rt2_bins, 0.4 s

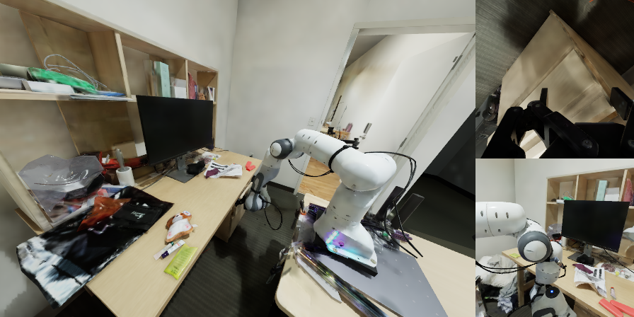R 541 -172 -263, 41 -8 -91, 63 74 22, 81. Camera 180 600 554, 46 -79 -42, -83 -54 12

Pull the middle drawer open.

0 85 119 133 124 152 127 22
